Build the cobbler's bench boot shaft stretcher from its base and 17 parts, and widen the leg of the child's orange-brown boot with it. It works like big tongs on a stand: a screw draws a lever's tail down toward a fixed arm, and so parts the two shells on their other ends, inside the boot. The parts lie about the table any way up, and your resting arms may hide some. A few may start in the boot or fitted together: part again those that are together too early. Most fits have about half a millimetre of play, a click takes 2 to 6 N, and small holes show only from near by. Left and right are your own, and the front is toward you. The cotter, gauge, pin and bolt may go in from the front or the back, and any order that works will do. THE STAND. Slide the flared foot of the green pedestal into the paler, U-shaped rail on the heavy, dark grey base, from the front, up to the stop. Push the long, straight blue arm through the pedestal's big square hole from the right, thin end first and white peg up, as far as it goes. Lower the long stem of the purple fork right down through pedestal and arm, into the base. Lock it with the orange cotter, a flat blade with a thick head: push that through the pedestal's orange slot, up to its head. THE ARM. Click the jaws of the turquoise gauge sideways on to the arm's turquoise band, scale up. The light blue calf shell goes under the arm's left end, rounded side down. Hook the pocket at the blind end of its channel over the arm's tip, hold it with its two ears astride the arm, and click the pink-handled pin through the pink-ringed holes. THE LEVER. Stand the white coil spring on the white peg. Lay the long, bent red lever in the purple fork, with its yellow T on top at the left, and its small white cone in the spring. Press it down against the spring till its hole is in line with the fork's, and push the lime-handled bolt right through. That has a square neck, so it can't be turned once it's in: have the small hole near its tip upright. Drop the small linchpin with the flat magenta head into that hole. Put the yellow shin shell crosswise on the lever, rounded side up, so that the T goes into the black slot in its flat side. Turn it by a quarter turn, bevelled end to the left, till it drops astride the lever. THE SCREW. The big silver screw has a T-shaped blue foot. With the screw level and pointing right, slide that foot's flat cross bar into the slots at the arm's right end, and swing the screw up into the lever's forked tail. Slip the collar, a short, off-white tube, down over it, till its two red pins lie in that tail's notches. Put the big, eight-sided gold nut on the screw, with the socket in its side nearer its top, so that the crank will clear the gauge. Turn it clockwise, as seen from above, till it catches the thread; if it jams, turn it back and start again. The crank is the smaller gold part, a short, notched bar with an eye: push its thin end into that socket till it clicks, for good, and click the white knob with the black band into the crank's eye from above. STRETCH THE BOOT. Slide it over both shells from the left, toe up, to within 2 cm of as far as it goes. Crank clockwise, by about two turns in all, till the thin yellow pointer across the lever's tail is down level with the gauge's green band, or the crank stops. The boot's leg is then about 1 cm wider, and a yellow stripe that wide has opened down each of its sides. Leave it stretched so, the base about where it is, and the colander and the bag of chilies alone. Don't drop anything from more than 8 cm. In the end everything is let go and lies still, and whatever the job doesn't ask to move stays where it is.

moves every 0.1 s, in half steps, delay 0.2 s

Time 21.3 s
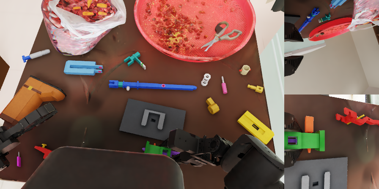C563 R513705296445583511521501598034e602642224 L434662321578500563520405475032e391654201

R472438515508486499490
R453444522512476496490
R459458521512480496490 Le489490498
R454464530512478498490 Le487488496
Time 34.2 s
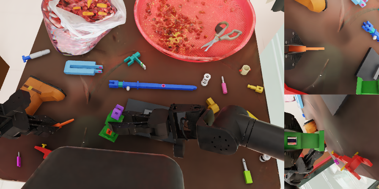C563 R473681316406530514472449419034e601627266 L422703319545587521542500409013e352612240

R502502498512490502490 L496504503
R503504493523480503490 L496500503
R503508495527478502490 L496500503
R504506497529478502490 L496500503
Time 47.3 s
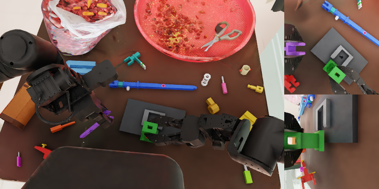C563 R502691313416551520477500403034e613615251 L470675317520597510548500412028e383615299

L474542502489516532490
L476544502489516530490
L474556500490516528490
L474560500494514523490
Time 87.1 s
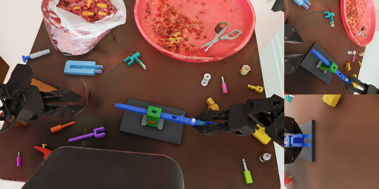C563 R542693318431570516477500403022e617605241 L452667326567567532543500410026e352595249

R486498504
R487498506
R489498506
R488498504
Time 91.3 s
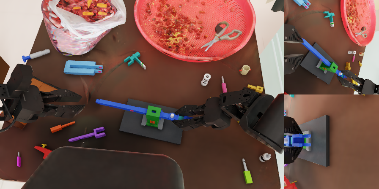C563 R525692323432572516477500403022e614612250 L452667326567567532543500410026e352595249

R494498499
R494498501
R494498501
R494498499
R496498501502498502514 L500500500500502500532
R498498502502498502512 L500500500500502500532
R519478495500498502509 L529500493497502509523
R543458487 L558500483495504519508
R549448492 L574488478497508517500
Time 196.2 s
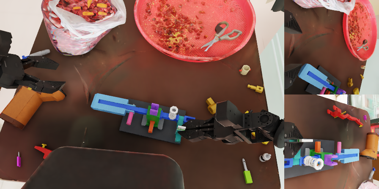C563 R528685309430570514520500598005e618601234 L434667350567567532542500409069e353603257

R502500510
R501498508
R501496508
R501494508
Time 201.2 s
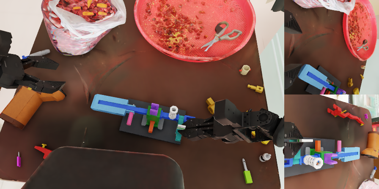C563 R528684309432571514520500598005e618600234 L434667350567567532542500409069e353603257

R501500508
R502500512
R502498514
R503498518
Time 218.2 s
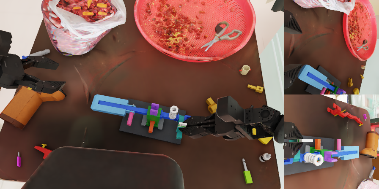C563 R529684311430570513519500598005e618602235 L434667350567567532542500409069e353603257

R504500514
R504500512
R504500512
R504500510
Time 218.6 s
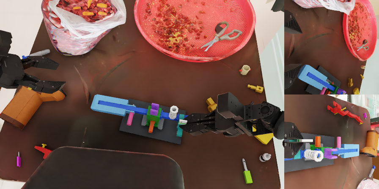C563 R529684314430570513519500598005e618603237 L434667350567567532542500409069e353603257

R504498510
R504498510
R504498510
R506498509
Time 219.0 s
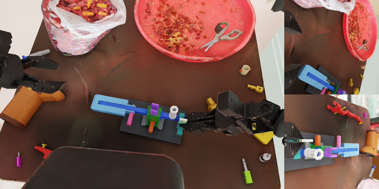C563 R529684315430570513518501598005e618603237 L434667350567567532542500409069e353603257

R506498509
R505498507
R505498507
R505498507
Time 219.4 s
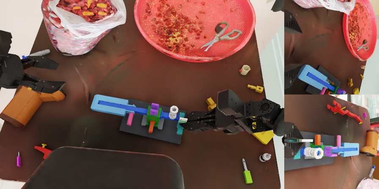C563 R529684315430570512518501598005e618603238 L434667350567567532542500409069e353603257

R505498507
R505498507
R505498507
R505498507
R505498507
R503500506502502500514 L500500500500500500478
R500502502502502500512 L500500500500500500478
R520480499502502500509 L499508478503510495483
R539458492 L497518456505518493494
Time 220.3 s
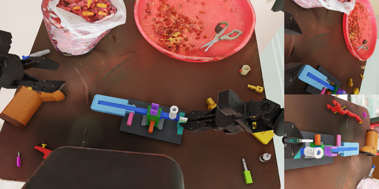C563 R530684316430570513519500598010e618603237 L434667350567567532542500409058e353603256

R547448493 L491530445503518493500
R529468493 L496520464501512496500
R514462496491500506500 L496522460503512495500
R509444494483500511500 L496524446507520493500
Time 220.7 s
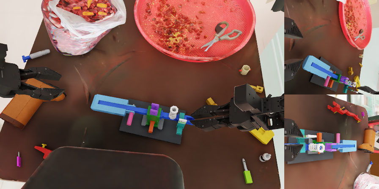C563 R537675316430570515520499598016e618597232 L434670342573563526532502405047e352604253

R513440504487502508500 L491530443503520493500
R510462511483504511500 L493530444505520493500
R504476515478504516500 L494530436507522493500
R500488514480502513500 L491530445503518493500
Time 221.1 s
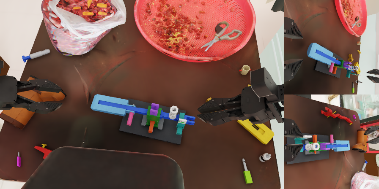C563 R540665316426567510521509597016e618596231 L434673332580558518518506402047e352605250

R501494516480502515500 L492528447503520493500
R501496518477502520500 L494530438507524493500
R501500516480502515500 L496528446505518493500
R501500522482502515500 L495530444503518493500
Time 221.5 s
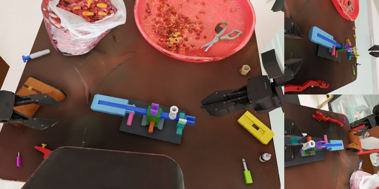C563 R541661321419559503522525594016e618599237 L433678320585553508502511401047e352606250

R502500526479502520500 L496530436505524493500
R501504522482504517500 L496528446503520495500
R505500530485502521500 L496528446505520493500
R510498535483500523500 L497528440507524493500
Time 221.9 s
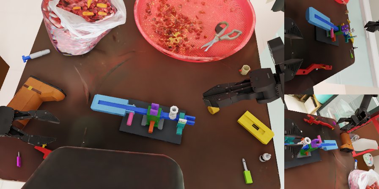C563 R543660326413549498521539590016e616605245 L432683308588548497488515402047e353608253

R508502537487500520500 L494530446503520495500
R508490527492500515500e484532529 L505524465501512496500
R509482517496498511500e489522518 L514522475502506498500
R508480511497498509500 L515518481502506498500
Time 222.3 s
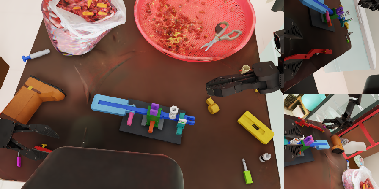C563 R545659333407537496516549586016e614610252 L431687298589544486475520405047e354610258

R505486507497498507500 L512514486
R505488505497498505500 L510514488e502512502
R502492502 L508512489500504500500
R500494502499498504500 L509506493
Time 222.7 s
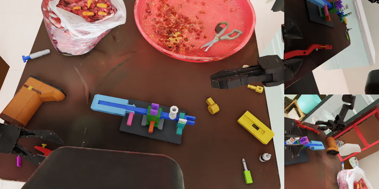C563 R548654337405531495513551585016e612612255 L434691294589543483472522407047e355612261

R500494500499498504500 L509506494
R500496500497498505500 L509506493
R498494500497496505500 L509506491500504498500
R496496501 L507506493
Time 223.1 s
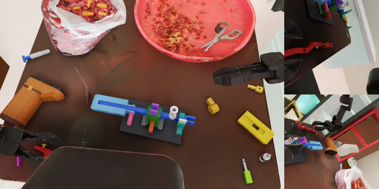C563 R550652339405530496512551585016e611612256 L436693292589543483471522407047e356614261

R495500497 L504504497
R495504495
R495504493
R495504493
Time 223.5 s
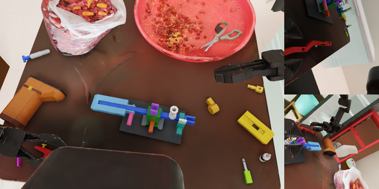C563 R550651339404529495511551585016e611612257 L437694292589542481469523407047e356614262

R495504493
R495504495
R495504497
R497504496
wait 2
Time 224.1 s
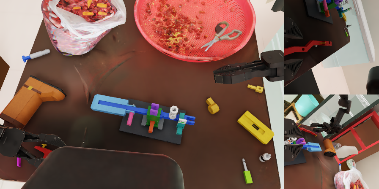C563 R549651339404528494510552585016e611613258 L437694292589542481469523407047e356614262

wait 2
L517514495
L537526492
L527518492
L523514492
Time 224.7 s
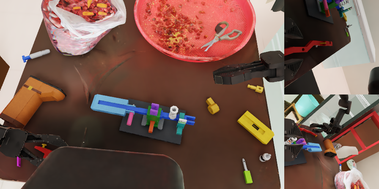C563 R549651339404528494510552585016e611613258 L439696291589543481470523408047e357615263

L525520494
L529518491
L515510496
L512508496
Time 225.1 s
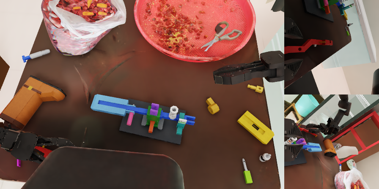C563 R549651339404528494510552585016e611613258 L445699290589542481469523408047e358617266

L514510498
L514510496
L512508496
L512508496
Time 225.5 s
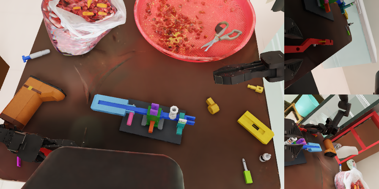C563 R549651339404528494510552585016e611613258 L448701289589542481469523408047e359619267

L512506496
L510506496
L508506499
L504504499
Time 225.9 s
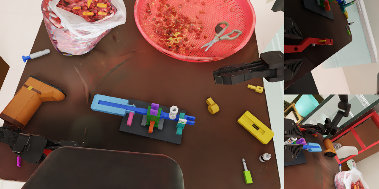C563 R549651339404528494510552585016e611613258 L450703289589542481469523408047e360620268

hold
hold
hold
L498500500500498500460
L498500500500498500460
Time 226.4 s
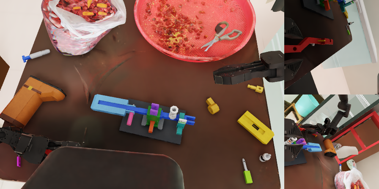C563 R549651339404528494510552585016e611613258 L451703288589542481469522408047e360620269

L498500498500500500471
L500500500500500500489
L500500500500500500492
L500500500500500500492
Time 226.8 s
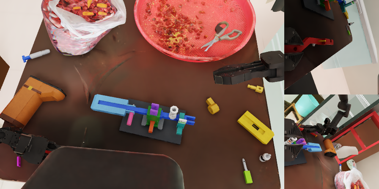C563 R549651339404528494510552585016e611613258 L451703288589542481470523407016e360620269

L500500500500500500492
hold
R471498507500500500516 L503470506502500500490
R441498513500500500516 L504442512506500499490
R429494515500498502512 L509426521508498499490
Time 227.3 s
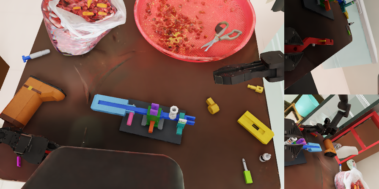C563 R549651339404528494510552585017e611613258 L451703288588543481469522407016e360619268

R431492515502500502505 L518438538514498498490
R432494517 L525448555522498497490
R431494515 L526456561526498498490
R429494515 L526458563526498500490
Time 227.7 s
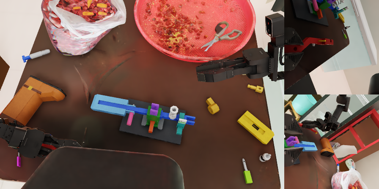C563 R536651342404528495511552585031e609615261 L453692293589544485470529409016e356614263

R429492515 L526458563524498500490
R429492515e474524528 L526458563526498498490
R429492515e470526531 L526458563526498498490
R428494515 L528458562524498498490
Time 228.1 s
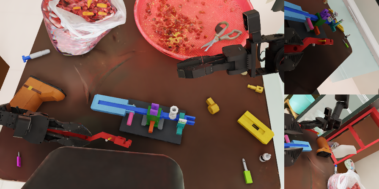C563 R522651345404528495511552585031e605617266 L457684306589546494472544415016e356612264

R429494515 L528458562526498498490
R431498511 L528458560526500500490
R430502505 L528458560524500500490
R430508503 L530456562526498498490e508508515
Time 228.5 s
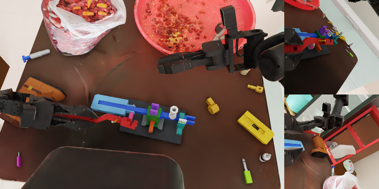C563 R508651348404528495511552585031e600622271 L462678318589546504473558423016e357611267

R457504499 L528458560526498498490e508510515
R486502498 L527458558524498498490
L525462555522498499490
L516474538516498498490
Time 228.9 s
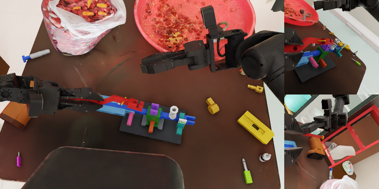C563 R497651349404528494510552585031e596624275 L467670330588545513474571435016e359611270

L513478532512500498490
L513478532512500500490
L513476532512498500490
L512480524510498498490
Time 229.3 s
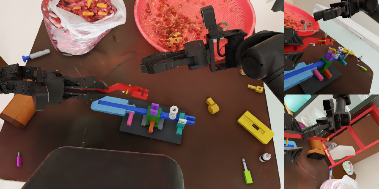C563 R497651349404528494510552585031e596624275 L470666338589543519475578442016e360611274

L511482519508500499490
L509486517508500499490
L507488517508500499490
L506488513
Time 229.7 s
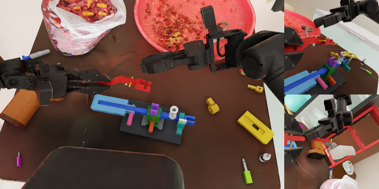C563 R497652349404528494510552585031e595624275 L472663342588541522475581447016e361611275

L506486513506500499490
L506486513
L506488511
L505492507
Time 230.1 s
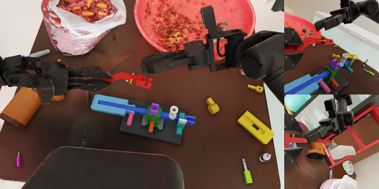C563 R497652349404528494510552585031e595624275 L473662344588541523475583449016e362611276

L503494506
L503494504
L503494504
L503494504
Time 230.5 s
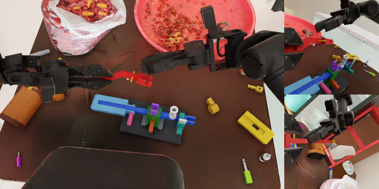C563 R497652349404528494510552585031e595624275 L473661345588540524475583450016e362611277

L502494502
hold
hold
hold
hold
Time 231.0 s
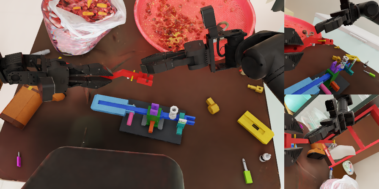C563 R497652349404528494510552585031e595624275 L474661346589540524476583450016e362611277

R482506499
R463510496
R454514491498498500500
R454516489
R456514493
R462512492
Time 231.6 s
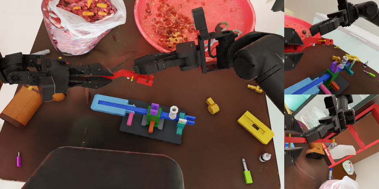C563 R491653349404528495511552585031e593626277 L474661345589540524476583450016e362611277

R470510492
R483506493
R485504494
R485504496
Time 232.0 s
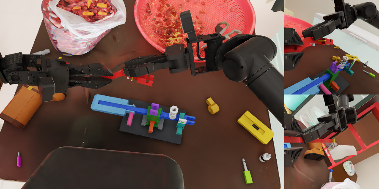C563 R484655348404528494510552585031e590628279 L474661345589540524476583450016e362611277

R483506495
R485506496
R485506496
R487506496
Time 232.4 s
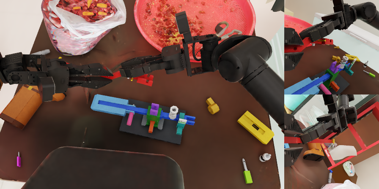C563 R481656348404528494510552585031e588629279 L474661345589540524476583450016e362611277

R489506496
R493504497e493512497
R495502497e495510497
R497500496
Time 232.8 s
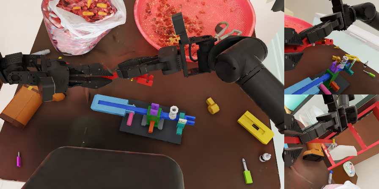C563 R479657348404528494510552585031e587629280 L474661345589540524476583450016e362611277

hold
hold
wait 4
R500500500498500500474
R500500500498500500474
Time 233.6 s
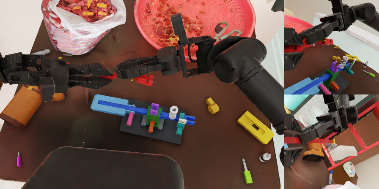C563 R479657348404528494510552585031e587631280 L474661345589540524476583450016e362611277

R500500500500502500482
R500500500500500500493
R502500500500500500492
R500498502500500500493
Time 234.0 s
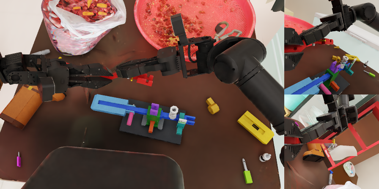C563 R479657348404528494510553584014e587631279 L474661345589540524476583450016e362611277

hold
hold
hold
hold
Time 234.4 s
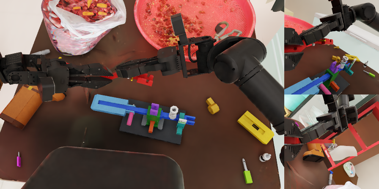C563 R479657348404528494510553584014e587631280 L474660345589540524476583450016e362611277

L500502500502500500519
L500500500502500500519
R522504484509502494490 L484486478496500503515
R544506471519502489490 L471472456492502503506
R550508468519502489490 L471466456494502501500
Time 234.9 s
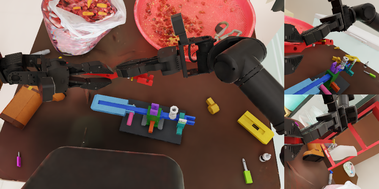C563 R479657347404529495511552585014e588630278 L473660345588540524476583450030e362611276

R551506466521502491490 L492480463486504500500
R557508461524502488490 L509490468476506502500
R546508469519502489490 L511494480480504503500
R545508467517500489490 L511496490480504503500
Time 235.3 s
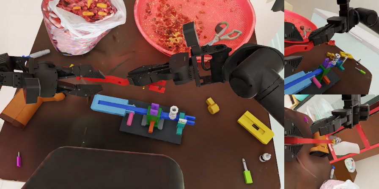C563 R489658341407536501516537591014e598628269 L469655337588544518474577442033e358608271

R555508461522500488490 L511498494474504504500
R546508469519502489490e536482444 L510500500481504505500
R545510467517502489490e533478442 L509500503481502505500
R553508461522502488490 L509500505474500504500
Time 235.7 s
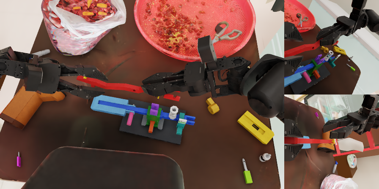C563 R500659335410543508519522596014e607622258 L471654334587548507470565431033e360608274

R548510468517502489490 L507500505482502503500
R541524467515500490490 L507502507481500505500
R545536467519502489490 L509500507471498507500
R532532473509502493490 L507500505480500503500e513512516
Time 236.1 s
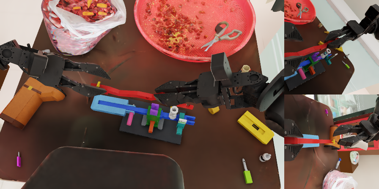C563 R509661329414548516522507597014e613616247 L473654335586551498467552421033e363609278

R509518482 L507502507482498503500e512514514
R499502494 L509504509470494505500
L513504508466492505500
L513506508468490505500
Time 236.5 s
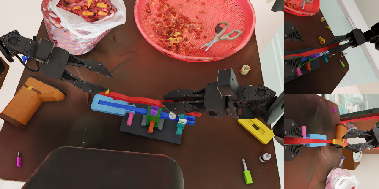C563 R514665326416550520523500597014e616611241 L474654336584553490467535412034e365610282

L514514500470490505500
L515524494468488503500
L517530489478492501500
L518532487490496502500
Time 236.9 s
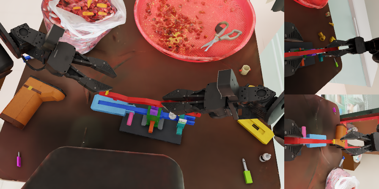C563 R514665325416550520523500597014e616611241 L477655336584552484474512404034e368611285

L518528487494498501500
L516522485
L512518488496500501500
L511516490
